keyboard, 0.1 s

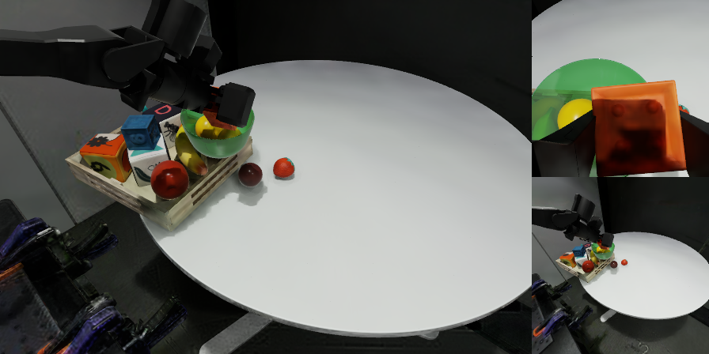R -85 294 528, 37 61 70, 88 2 -47, 46. Camera 487, -1 67 74, 100 1 0

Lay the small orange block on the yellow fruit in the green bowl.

> a3 f9 w5 x7
